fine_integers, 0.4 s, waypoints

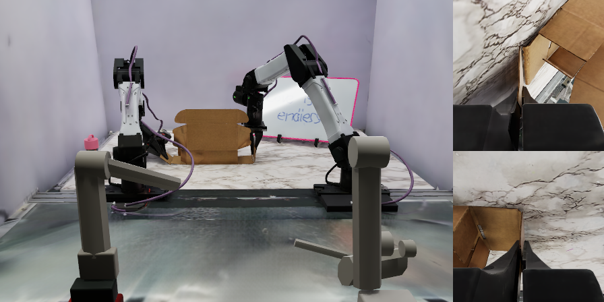R 340 -56 36, 5 4 -100, 1 -100 -4, 1. L 318 257 18, -24 -74 -63, 1 -65 76, 1. Camera -1078 50 461, 96 -1 -29, -1 -100 0
33974,-5590,3646,-31036,-164,-821,106,31782,25737,1781,22585,-1212,-2841,91

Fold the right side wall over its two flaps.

33101,-4325,7389,-31464,204,-368,0,31779,25761,1788,22582,-1228,-2832,0
